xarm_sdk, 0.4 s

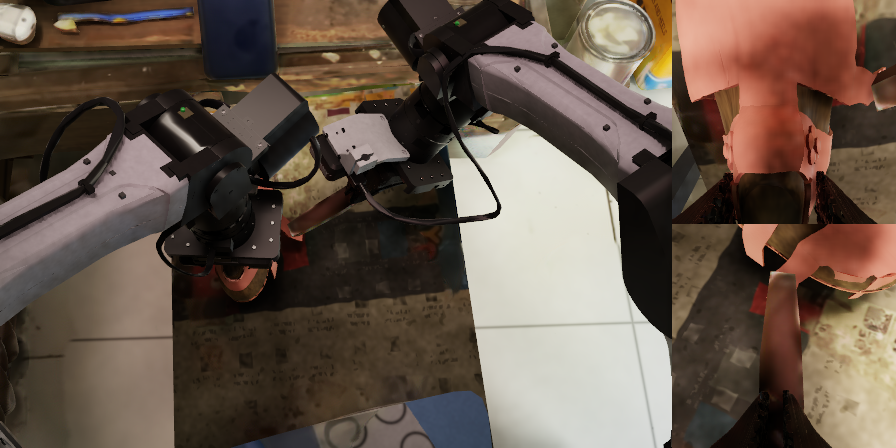R 296 -7 69, -31 55 -77, 88 48 0, 9. L 227 115 88, -2 1 -100, -4 -100 0, 39. Camera 0 -3 860, 31 2 -95, 0 -100 -2
right.set_servo_cartesian([296.3, -7.0, 69.2, -179.6, -39.3, 118.7])
right.set_gripper_position(82)
left.set_servo_cartesian([226.6, 114.6, 87.6, -179.7, 0.9, -2.6])
left.set_gripper_position(351)

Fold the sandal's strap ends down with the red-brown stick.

right.set_servo_cartesian([290.9, -3.1, 58.2, -179.6, -38.7, 119.3])
right.set_gripper_position(0)
left.set_servo_cartesian([217.7, 106.8, 88.6, -179.8, 0.9, -0.1])
left.set_gripper_position(0)
